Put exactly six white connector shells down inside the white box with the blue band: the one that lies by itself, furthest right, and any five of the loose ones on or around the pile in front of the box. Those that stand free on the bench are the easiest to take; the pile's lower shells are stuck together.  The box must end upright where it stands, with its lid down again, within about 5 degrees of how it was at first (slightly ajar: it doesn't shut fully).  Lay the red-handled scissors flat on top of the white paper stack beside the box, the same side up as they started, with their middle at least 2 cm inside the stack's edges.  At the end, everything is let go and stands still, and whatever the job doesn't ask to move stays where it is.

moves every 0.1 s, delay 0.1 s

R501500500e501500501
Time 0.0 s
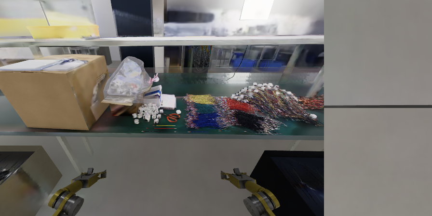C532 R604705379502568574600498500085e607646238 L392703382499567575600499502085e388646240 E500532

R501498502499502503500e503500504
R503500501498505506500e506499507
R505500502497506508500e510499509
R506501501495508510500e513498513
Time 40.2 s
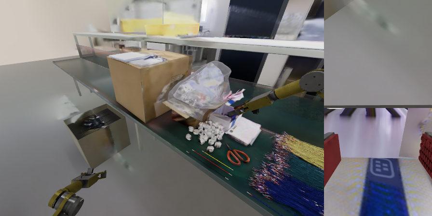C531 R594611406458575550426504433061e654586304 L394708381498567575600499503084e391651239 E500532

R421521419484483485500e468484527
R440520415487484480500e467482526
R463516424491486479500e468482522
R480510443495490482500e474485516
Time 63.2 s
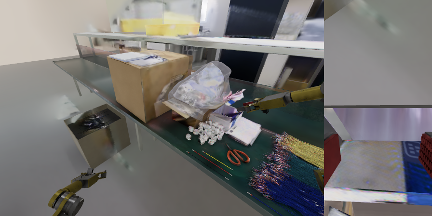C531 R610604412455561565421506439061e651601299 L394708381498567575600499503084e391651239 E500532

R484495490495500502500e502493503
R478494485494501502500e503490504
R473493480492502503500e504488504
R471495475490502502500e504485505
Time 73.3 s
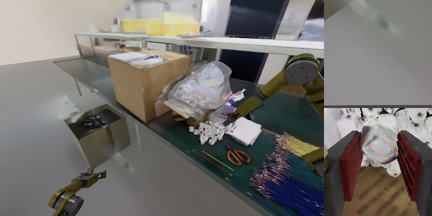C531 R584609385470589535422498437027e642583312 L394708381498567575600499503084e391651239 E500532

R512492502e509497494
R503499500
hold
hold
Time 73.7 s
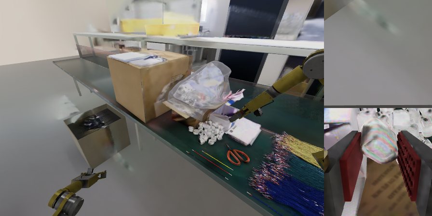C531 R588605386467587536423498436027e648581309 L394708381498567575600499503084e391651239 E500532

hold
R503501510502499502500e502502499
R511503532506499504500e505505495
R525507554510501505500e508506493
R539510564513502504500e510508491
R545511557513503501500e509507491
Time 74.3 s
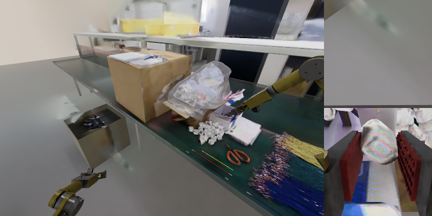C531 R595606404461579547424501435027e650583308 L394708381498567575600499503084e391651239 E500532

R534509536508503500500e506505494
R514505513503502500500e502502498
R502501501
hold
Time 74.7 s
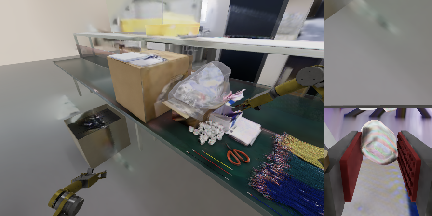C531 R606610417462574556422507438027e652585305 L394708381498567575600499503084e391651239 E500532

hold
hold
R500506501497500498507
R499511502495499496500
R496510503496499496500
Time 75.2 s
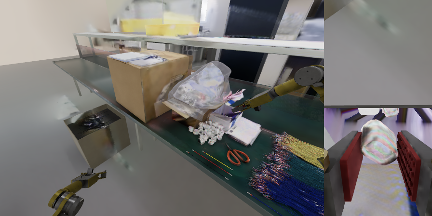C531 R606611417464576554422507438027e651584306 L394708381498567575600499503084e391651239 E500532

R496511503496500496500
R497512502495500496500
R497511502495500496500
R497510503496499496500
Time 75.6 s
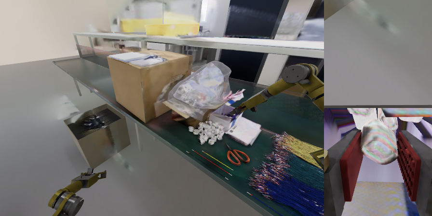C531 R605617418469582548423507437027e647580310 L394708381498567575600499503084e391651239 E500532

R497511503496499496500
R497512502495500496500
R496511502495500496500
R496509502496499497500
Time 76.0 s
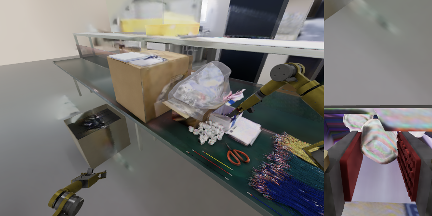C531 R605622419474587541423508436027e641576314 L394708381498567575600499503084e391651239 E500532

R497507502497499497500
R498506502498500497500
R498505501498500498500
R499503501498500499514
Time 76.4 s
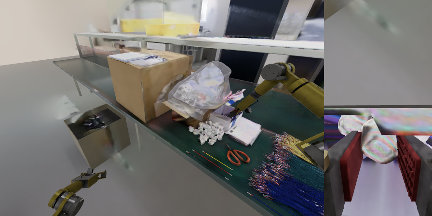C531 R604625419478590537424508436027e636573317 L394708381498567575600499503084e391651239 E500532

R499500501500500500511
R499500500500500500508
hold
hold
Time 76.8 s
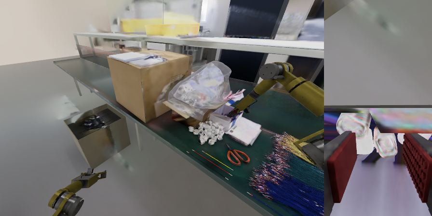C531 R604626419479591536424508435037e635572318 L394708381498567575600499503084e391651239 E500532

hold
R501495499502500502500
R502489498505500504500
R503489498505500504500
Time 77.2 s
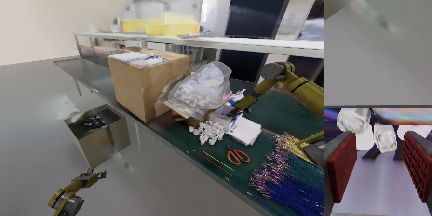C531 R603624419477589538424508435037e637573317 L394708381498567575600499504084e391651239 E500532

R504490497504500504500
R503489497505500504500
R503489498505500504500
R503490498504500504500
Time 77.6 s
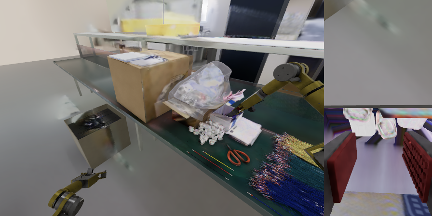C531 R605619418471585545424508436037e644578312 L394708381498567575600499503084e391651239 E500532

R503489497504501504500
R503489497505501504500
R503489498505500504500
R503490497504500504525
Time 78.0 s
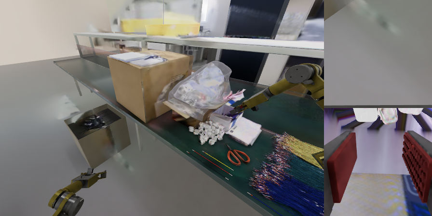C531 R606613417466578552423508437037e650583308 L394708381498567575600499503084e391651239 E500532

R503489497505500505525
R504490497506500505518
R505491496506500505500
R503496497503500503500
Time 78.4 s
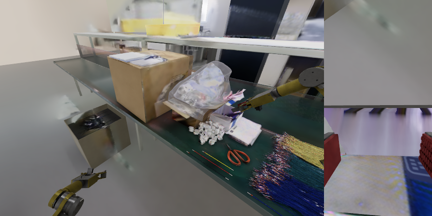C531 R607608416460572557422507437061e653586304 L394708381498567575600499503084e391651239 E500532

R502501498
hold
hold
hold
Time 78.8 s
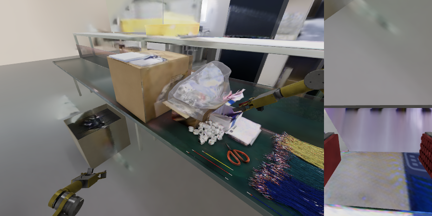C531 R607608416459570559422507438061e655588302 L394708381498567575600499503084e391651239 E500532

R498499498499501501500e500500500
R491498491497502502500e500499501
R484498483494502503500e499497502
R479497475491503504500e499496503
R476496468489505504500e499495503
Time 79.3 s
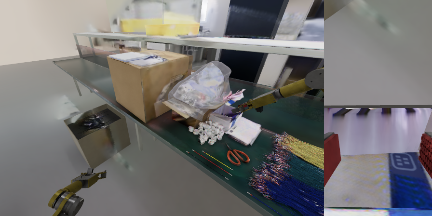C531 R602607408458573554419497441061e655587302 L394708381498567575600499503084e391651239 E500532

R476497463488506504500e499494503
R478498461488507503500e499494502
R481499460488507501500e499494503
R485500461489507500500e499494503
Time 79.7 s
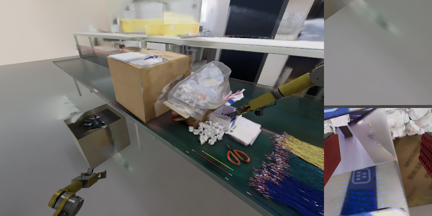C531 R593606393460580545414484451061e655585303 L394708381498567575600499503084e391651239 E500532

R490501465490508500500e499495502
R494501471492507499500e499496502
R496501478495505499500e499497501
R497500487498503499500e500499500
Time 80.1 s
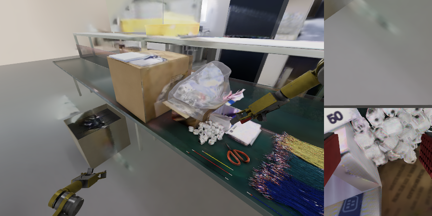C531 R589606379465586537409479464061e654583304 L394708381498567575600499503084e391651239 E500532

R500501496e500499500
hold
hold
hold
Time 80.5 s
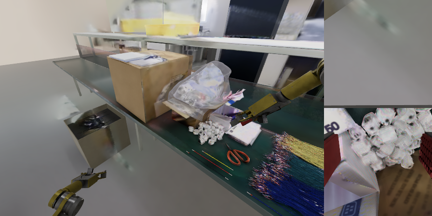C531 R589607376466587537409479465061e654583305 L394708381498567575600499503084e391651239 E500532

hold
R497502500498501500500e497500503
R489507501495503501500e488500509
R478512501492506500500e478501516
R468517501490509499500e467500523
R461518499489511498500e459498526
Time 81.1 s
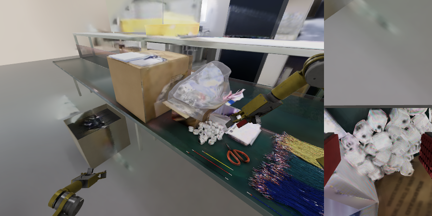C531 R583611377469590531406476475061e647582310 L394708381498567575600499503084e391651239 E500532

R457517497489513495500e451495527
R454514495490514493500e445491526
R455510493492513491500e443489522
R458505492496513490500e444487517
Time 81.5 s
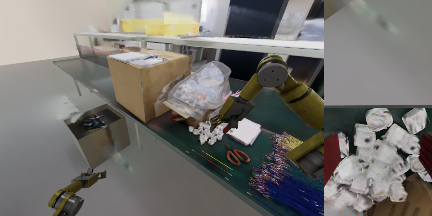C531 R565618375483596521401483500061e626580320 L394708381498567575600499504084e391651238 E500532

R463501492499513491500e449487511
R471498492500510492500e456488507
R477497494501507493500e465490504
R486497497501504496500e479493502
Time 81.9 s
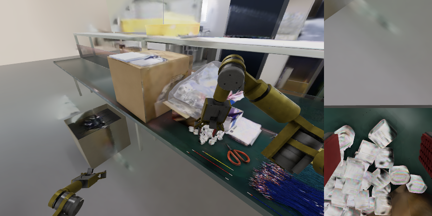C531 R552618372500598521402496518061e607575324 L394708381498567575600499504084e391651238 E500532

R494498498e493498500
hold
hold
hold
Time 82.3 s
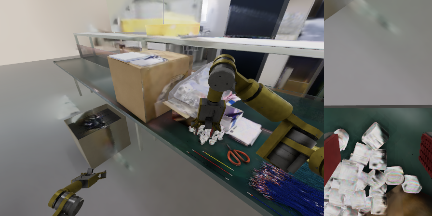C531 R549618371503598521402499521061e602574325 L394708381498567575600499504084e391651239 E500532

hold
R501506502502506500495
R501511504504512500495
R501513503505513499491
R501513503505513499491
R501513503504512500491e490519497
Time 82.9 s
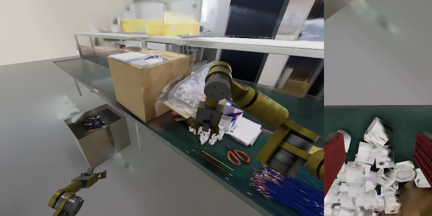C531 R550621373508596526408497538052e601577324 L394708381498567575600499504084e391651239 E500532

R501513502504512500493e489520497
R499514502504513500500
R500513503505513500500
R501513503503508500500
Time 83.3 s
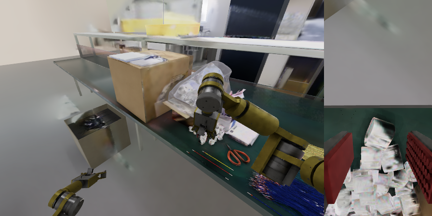C531 R551627374514594531417494556042e597584323 L394708381498567575600499504084e391651238 E500532

R502514503501503499500
R502512504e495514496
R502512504e496515496
R500511502
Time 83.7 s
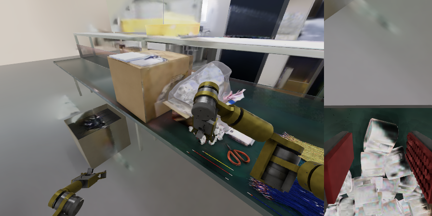C531 R552632376517593533420493560042e596589322 L394708381498567575600499504084e391651238 E500532

R501508501
R501504501500500500495
R501501500500500500495
R500501500500500500491
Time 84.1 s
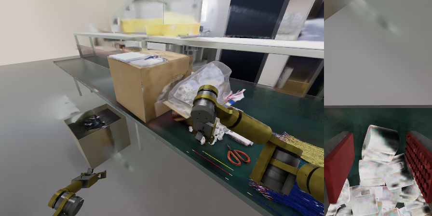C531 R552634376516593533420493560038e596591321 L394708381498567575600499504084e391651238 E500532

R500501500500500500491
R501500500500500500491
R500500500500500500491
R500500500500500500491
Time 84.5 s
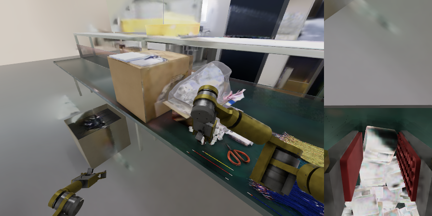C531 R552635376516593533420493560027e596591321 L394708381498567575600499504084e391651238 E500532

R500500500500500500495
R500501500500500500491
R500500500500500500495
R500500500500500500495
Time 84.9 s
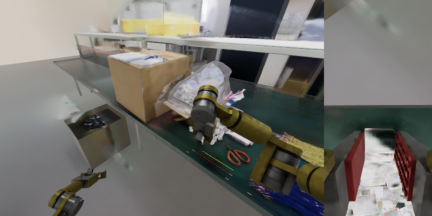C531 R552634376516593533420493560023e596591321 L394708381498567575600499504084e391651239 E500532

R499495498500500500495
R498489496500500500505
R498492498
R499493498500499500500e494501499
